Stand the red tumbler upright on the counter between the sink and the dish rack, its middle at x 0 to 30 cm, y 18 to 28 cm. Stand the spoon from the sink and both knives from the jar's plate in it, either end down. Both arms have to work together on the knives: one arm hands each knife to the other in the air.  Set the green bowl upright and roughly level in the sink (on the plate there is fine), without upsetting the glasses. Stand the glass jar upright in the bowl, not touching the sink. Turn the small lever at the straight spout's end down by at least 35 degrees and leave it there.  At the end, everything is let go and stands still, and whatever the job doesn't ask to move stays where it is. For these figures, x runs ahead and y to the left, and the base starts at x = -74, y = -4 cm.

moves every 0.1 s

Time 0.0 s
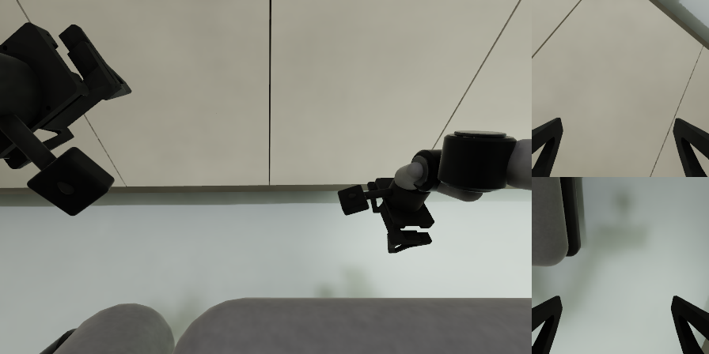C545 R557614321499600499498501600089e613527269 L449542320508564577417547470089e416566223

R500493500e500493500 L500493500e500493500 B500500502
R503486500e500485499 L499487501e500486500
R504482501e501481499 L499484501e501482500
R504481503e502481501 L500487502e503482500
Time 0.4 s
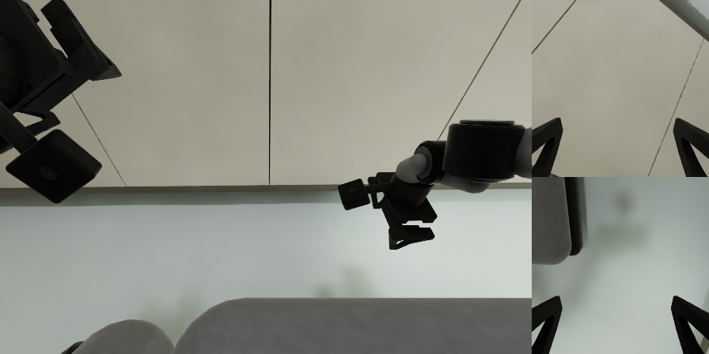C545 R556609321498600499497501600089e613523268 L449536320507563578417546470089e415562223

R503482501e503481503 L501487502e506483500
R504489500e504487504 L500494501e508488498
R504494499e504491504 L499495501e509492496
R504491500e504488504 L499493501e508489497
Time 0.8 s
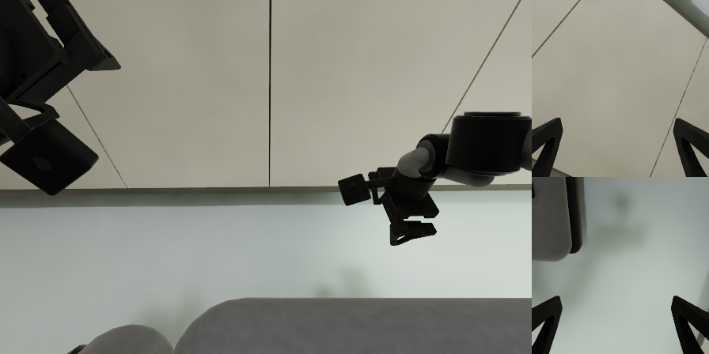C548 R555609319498600500496500600089e613523266 L449537316507563577417547469089e415562219

R504492500e504490504 L499495501e508491497
R504494500e504492504 L499496501e508493498
R504491500e504489504 L498493501e508491498
R504493500e504491504 L498495501e508493498
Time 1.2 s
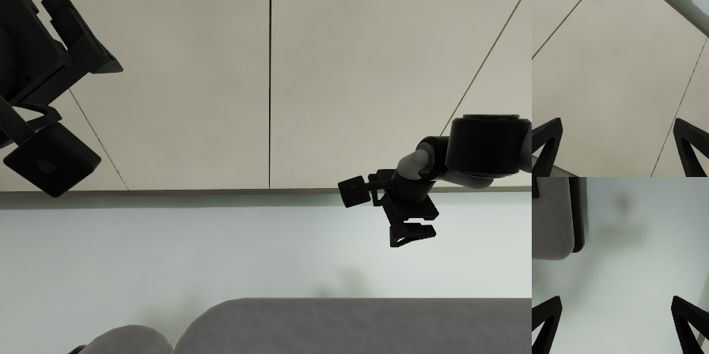C546 R560605317498600499496501600089e618519265 L454533315507563577417547469089e420558217

R504495501e504493504 L498497501e508494497
R504491500e505489505 L499492500e509488496
R504492499e505489505 L499492500e509488495
R504494499e504491505 L499494500e509491496
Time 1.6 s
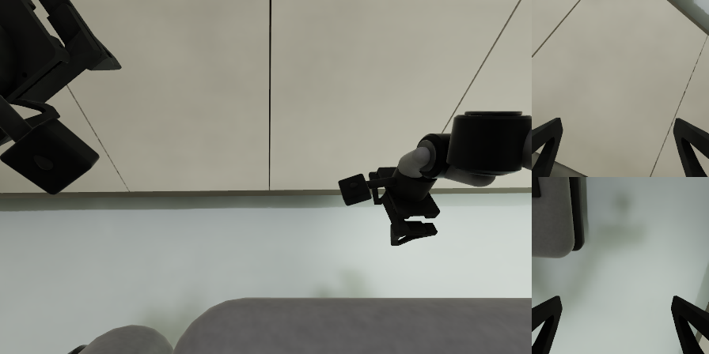C546 R560603322498600500496500600089e617517269 L453531320507563577417547469089e420556223

R504491500e504488505 L499492501e509488497
R504493500e504490505 L499494501e509490497
R504494500e504492505 L499494500e508493497
R504491501e504489504 L499491500e508490498
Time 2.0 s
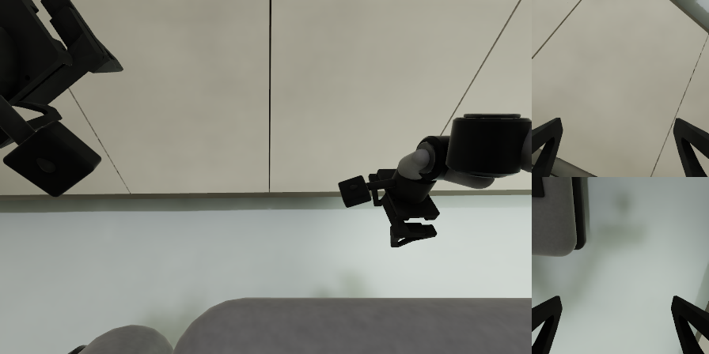C546 R556608320498600499495501600089e614522268 L450536317507563577417547469089e417561220

R504493501e504491504 L499493500e508492498
R504495501e504494505 L499496501e509494496
R504498500e505496506 Le510495495
R504499500e505497506 Le510495495
R504499500e505497506 Le510495495
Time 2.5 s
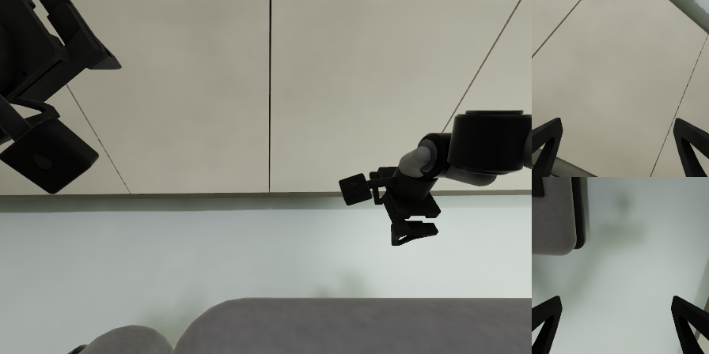C546 R557607320498600500496500600089e614521268 L450535318507564577417547469089e416560220

R504499500e505497506 Le510495495
R503499500e505497506 Le510495494
R501499500e505497507 Le510496494
Re504497507 Le510496494
Re504497508 Le510496494
Re505498508 Le510496494
Re505498508 Le510496494
Re505498508 Le510496494
Re504497507 Le510496494
Re504497508 Le510496494
Re505498508 Le510496494
Re505498508 Le510496494
Re505498508 Le510496494
Re504497508 Le510496494
Re504497508 Le510496494
Re505498508 Le510496494
Re505498507 Le510496494
Re505498508 Le510496494
Re504497508 Le510496494
Re504497508 Le510496494
Re505498508 Le510496494
Re505498507 Le510496494
Re505498507 Le510496494
Re504497508 Le510496494
Le500499500
L501499502500500499500e499499502
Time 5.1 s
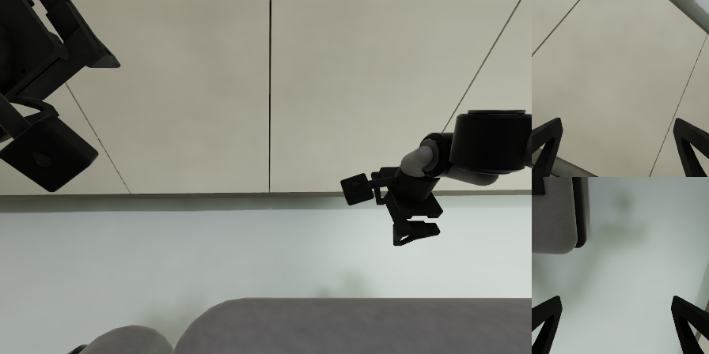C546 R557607320499600499496501600089e614520267 L449535318506564577418547468089e416560221

L502500504499501497500e498499504
L504500507499502496500e497499507
L506498511499502494500e496499511
L508496512500502493500e495498513
